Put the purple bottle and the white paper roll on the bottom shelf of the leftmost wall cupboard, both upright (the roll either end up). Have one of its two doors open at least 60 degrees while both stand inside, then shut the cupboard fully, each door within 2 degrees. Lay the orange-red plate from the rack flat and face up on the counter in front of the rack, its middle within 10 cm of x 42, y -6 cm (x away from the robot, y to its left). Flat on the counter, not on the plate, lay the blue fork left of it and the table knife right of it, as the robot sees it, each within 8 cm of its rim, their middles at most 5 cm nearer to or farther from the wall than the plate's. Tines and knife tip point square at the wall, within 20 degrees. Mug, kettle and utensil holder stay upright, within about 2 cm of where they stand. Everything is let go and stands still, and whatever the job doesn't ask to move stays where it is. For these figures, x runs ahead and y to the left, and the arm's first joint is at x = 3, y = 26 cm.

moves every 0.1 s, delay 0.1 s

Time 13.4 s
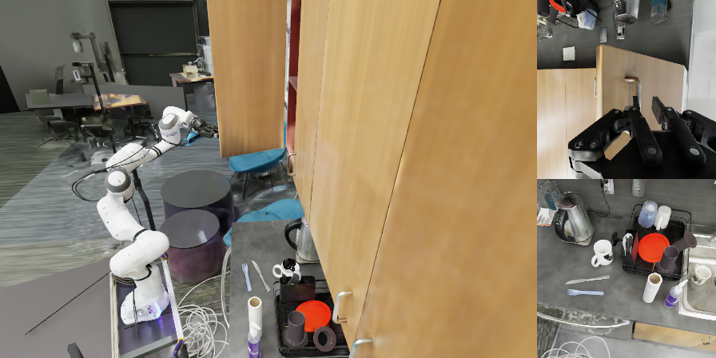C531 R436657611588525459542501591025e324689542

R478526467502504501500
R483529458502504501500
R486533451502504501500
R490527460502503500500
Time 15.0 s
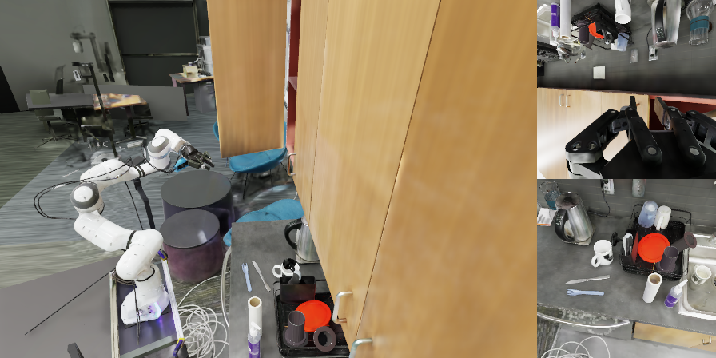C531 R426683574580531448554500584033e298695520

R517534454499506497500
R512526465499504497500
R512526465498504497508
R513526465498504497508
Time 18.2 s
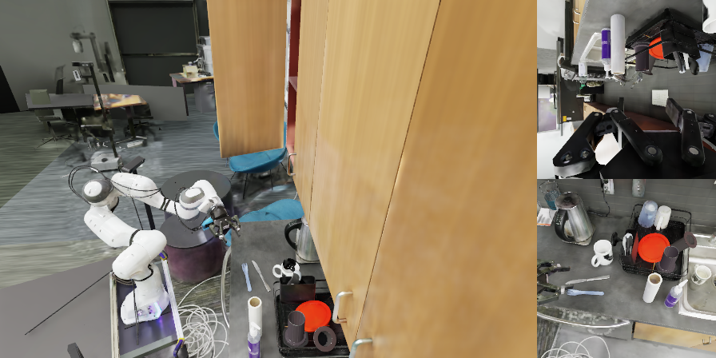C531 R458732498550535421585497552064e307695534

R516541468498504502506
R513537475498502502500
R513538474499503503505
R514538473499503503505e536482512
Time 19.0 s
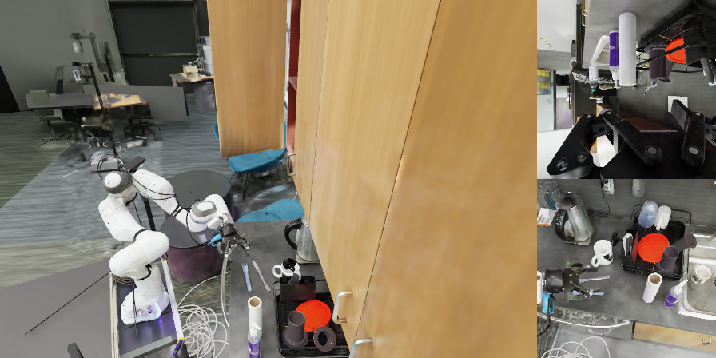C531 R466744479541535415591498542076e325692545

R514544474500502503500
R511538481500501503500
R511539481501501503500
R512541481501501503500
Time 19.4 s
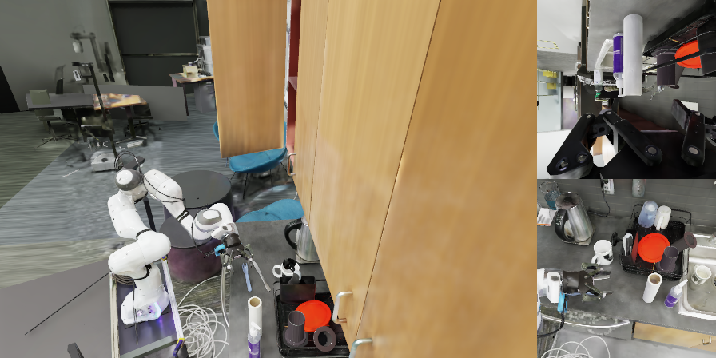C531 R469751469536535414592498538076e337692550

R513545479501501503500
R510540485501500503500
R510539487501500503500
R508537491
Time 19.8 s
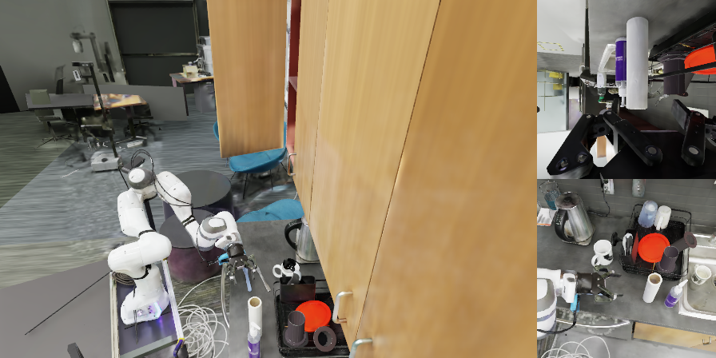C531 R472758462533535413594498535076e348693553

R507537493501499502500
R506534494
R505531496
R504526499501498502500
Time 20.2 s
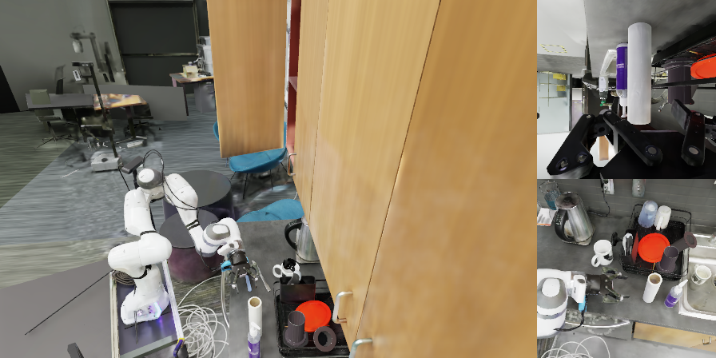C531 R475765455531536412595499532076e358694555

R502521503500498502500e511498498
R501519505500497502500
R501520506500497502500
R501522505501497502500
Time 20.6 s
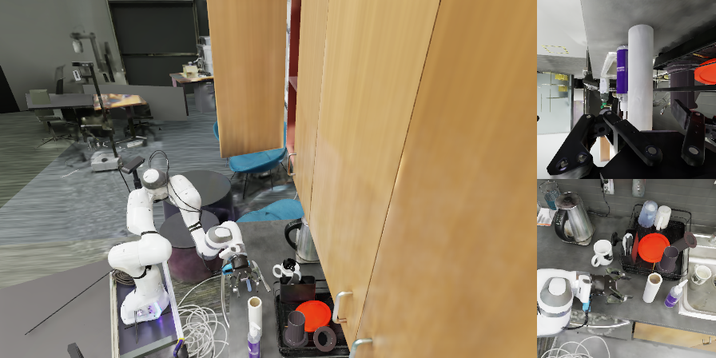C531 R476767453530536412595499531076e363695556

R501522504
R501522503
R501520505
R500518507
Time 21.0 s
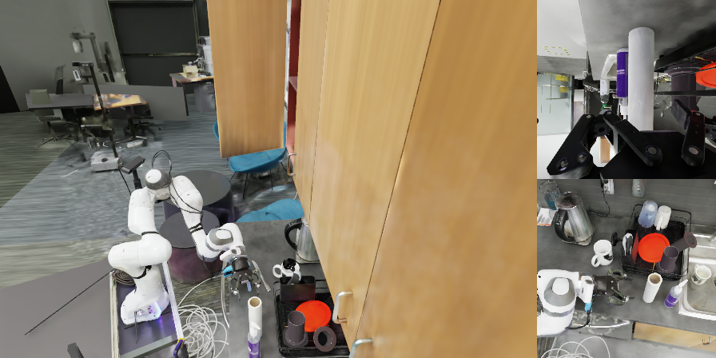C531 R476770451529537412595499531076e365695556

R499515509500497501500
R499514510500497501500
R499514511499497501500
R498513509
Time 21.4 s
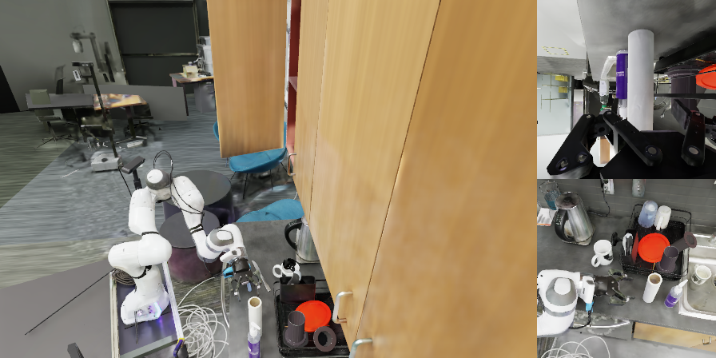C531 R477771451530537412595499532076e366696556

R498509506
R498504503
hold
hold
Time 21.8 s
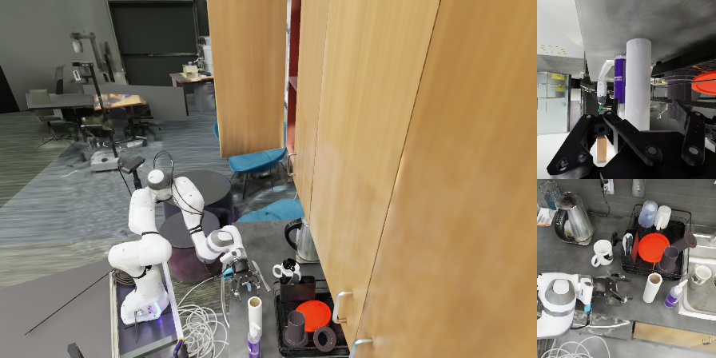C531 R476774453531537412594500533076e366696556

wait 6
R500500497
R502501494
R506503484
R510505475
R514507465
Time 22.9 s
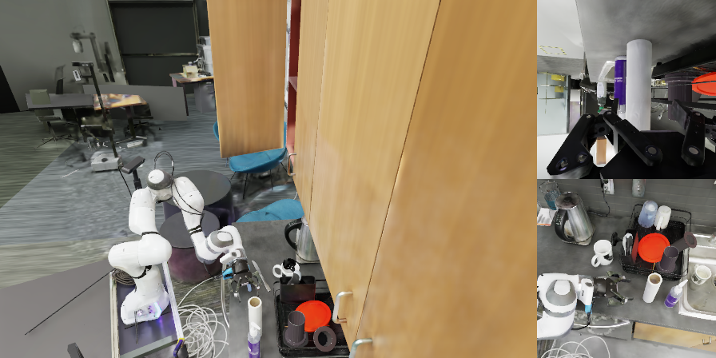C531 R476775452531538413594500534076e368697556

R517507460
R520507459
R523507460
R523505465497499499500
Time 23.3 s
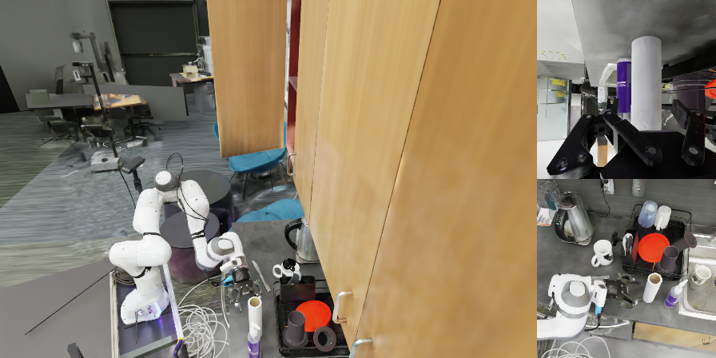C531 R478777442530541414594499533076e378699555

R522503468496499500500
R519501476496499500460
R516500482496499500460
R514499490496499500460
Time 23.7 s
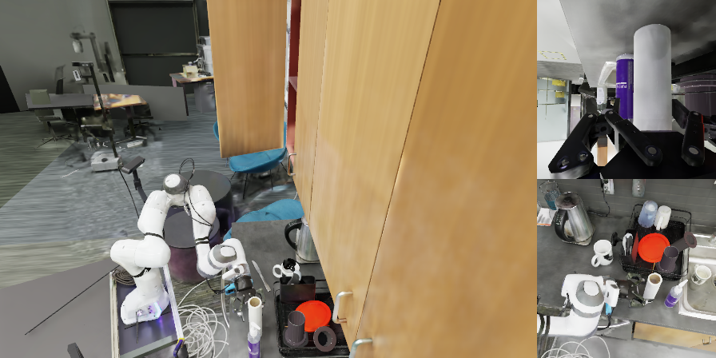C531 R481779433530541414595499533068e388703554

R511499494497499499460
R510500496497499499460
R509500497497500500460
R509500496497500500460
